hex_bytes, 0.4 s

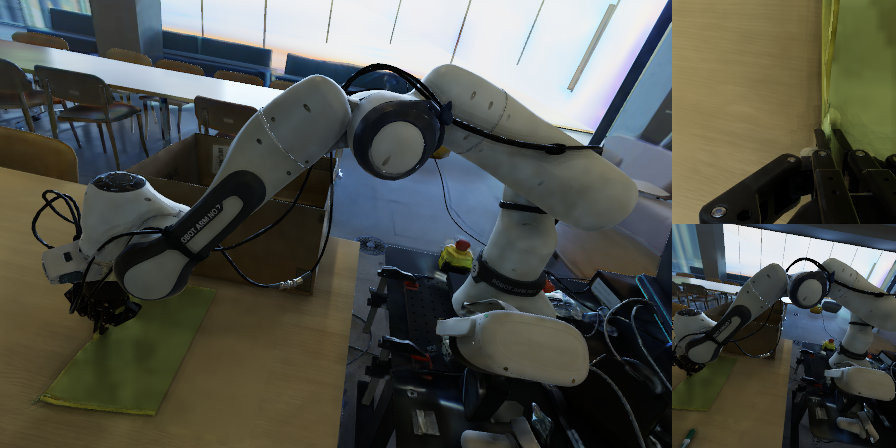R -383 579 457, -26 97 -2, 96 26 -5, 9. Camera 603, 8 50 86, 99 -16 0

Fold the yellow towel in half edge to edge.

7FE8038858187FF804FFE
